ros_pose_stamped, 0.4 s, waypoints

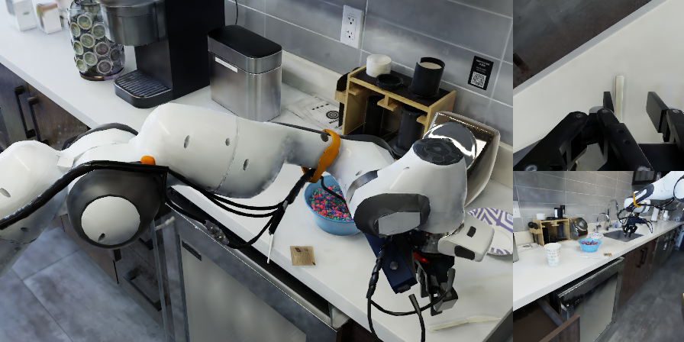R 547 -580 89, 12 -12 -99, 74 67 1, 38. Camera -214 -676 884, 69 42 -59, 52 -85 0
pose: {position: {x: 0.5471, y: -0.5803, z: 0.0886}, orientation: {x: 0.404, y: 0.911, z: -0.029, w: 0.081}}
gripper: {position: 0.0379}

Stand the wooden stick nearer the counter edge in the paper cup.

pose: {position: {x: 0.5689, y: -0.5951, z: 0.0520}, orientation: {x: 0.384, y: 0.919, z: -0.033, w: 0.081}}
gripper: {position: 0.0378}
